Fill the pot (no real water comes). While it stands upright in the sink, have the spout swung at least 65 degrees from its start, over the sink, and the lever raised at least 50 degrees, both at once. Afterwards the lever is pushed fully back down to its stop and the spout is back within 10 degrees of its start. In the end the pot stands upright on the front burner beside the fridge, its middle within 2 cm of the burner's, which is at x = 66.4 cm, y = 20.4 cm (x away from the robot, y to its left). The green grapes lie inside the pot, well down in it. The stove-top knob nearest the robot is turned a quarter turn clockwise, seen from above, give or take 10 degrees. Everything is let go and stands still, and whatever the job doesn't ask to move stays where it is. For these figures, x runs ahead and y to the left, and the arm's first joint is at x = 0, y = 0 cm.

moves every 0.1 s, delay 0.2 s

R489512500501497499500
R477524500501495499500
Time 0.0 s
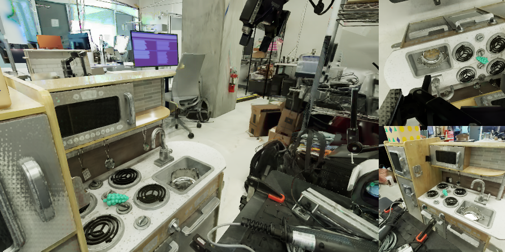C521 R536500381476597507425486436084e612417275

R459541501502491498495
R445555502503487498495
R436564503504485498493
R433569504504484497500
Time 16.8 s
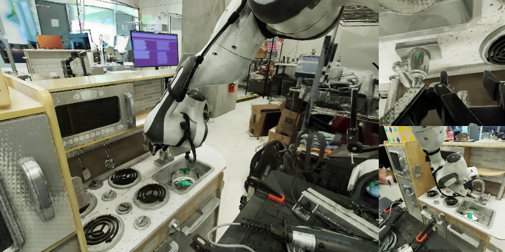C521 R468602434461582542426498433047e544477350

R501502504502503500500
R504502504501503499500
R505501504501503499500
R505501504501503499500
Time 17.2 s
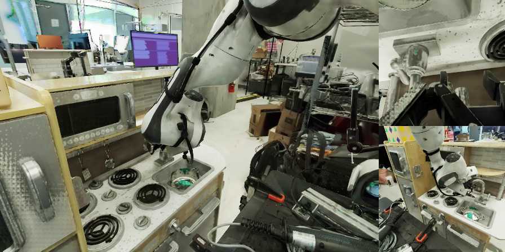C521 R466602435461581543425499434047e542478349

R503500503
hold
hold
hold
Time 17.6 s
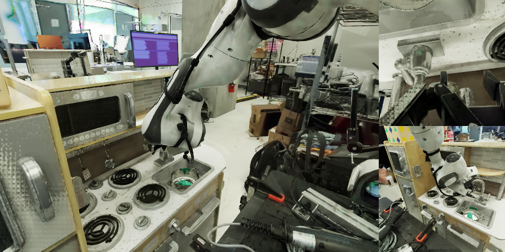C521 R468602436462581544424500435047e542478349

hold
hold
hold
hold
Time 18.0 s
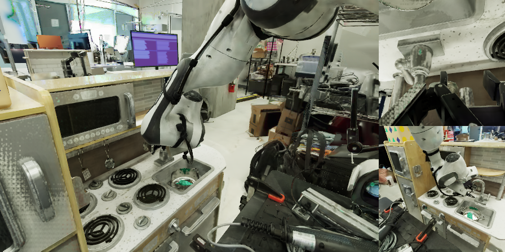C521 R468602436463581545423500436047e541478348

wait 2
R493501506500500500495
R486502513500500500495
R479503518500500500494
R475504521
R480504516500500500491
R486504510500500501492
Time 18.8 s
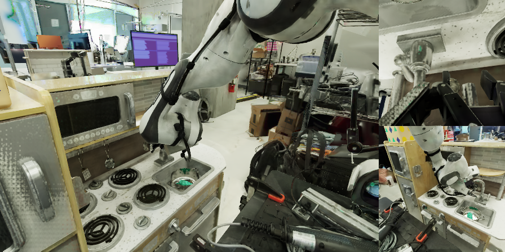C521 R466602438463581545423500436041e540480347

R493504506500500500495
R498504503
R499503502
R499502501
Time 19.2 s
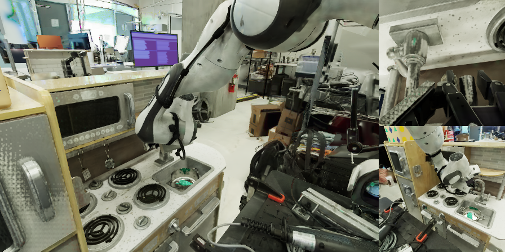C521 R461602442462581546423500436031e537484346

hold
hold
hold
hold
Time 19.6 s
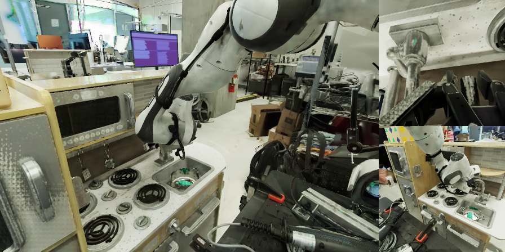C521 R461602443463581545423500436031e537485346

R501500500500500500493
R501500500500500500493
R501500500500500500495
hold
